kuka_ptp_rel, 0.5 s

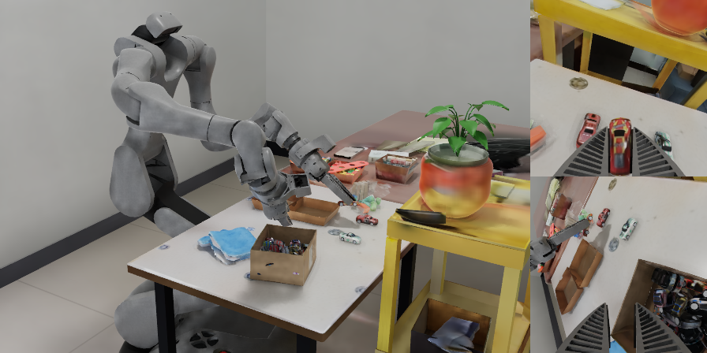R joints 10 -66 -89 -72 65 -62 70, 489 -250 137, -2 74 -68, 39 -62 -69, 32. L joints 70 8 15 -125 -53 58 44, 594 49 86, 79 -21 -58, -7 -96 26, 27. Camera 965 -1730 818, -32 88 -34, 94 34 0

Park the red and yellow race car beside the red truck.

R: PTP_REL {A1 9.98, A2 -0.14, A3 -9.55, A4 -5.95, A5 -9.39, A6 2.14, A7 -0.48}
R: GRIP(31.3)
L: PTP_REL {A1 -13.56, A2 -4.79, A3 5.48, A4 15.80, A5 4.60, A6 9.61, A7 4.46}
L: GRIP(22.3)
